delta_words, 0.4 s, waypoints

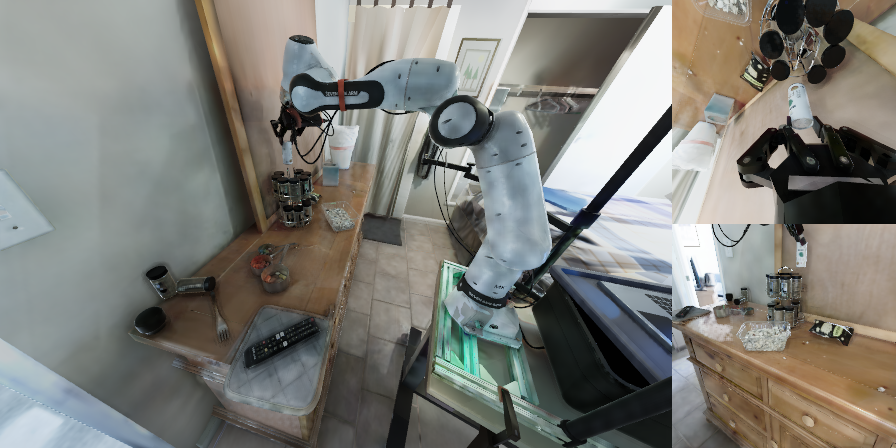R -199 159 873, -29 85 43, -84 -1 -54, 40. Camera 801, 2 54 84, 100 -4 0

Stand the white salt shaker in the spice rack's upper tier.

R left 6 down 4 away 8 tipaway 1 ccw 2 close 40
